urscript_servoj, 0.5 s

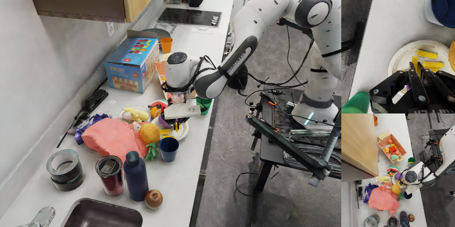R joints 23 32 7 -101 -7 133 100, 578 322 57, 1 -1 -100, 91 41 0, 11. Camera 378 1057 850, 21 -70 -68, -96 -29 -1
servoj([0.3949, 0.5572, 0.1293, -1.7709, -0.1262, 2.3256, 1.7421])
rq_move(222)

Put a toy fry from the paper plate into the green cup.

servoj([0.2358, 0.2795, 0.1913, -2.0616, -0.1404, 2.3033, 1.0815])
rq_move(255)
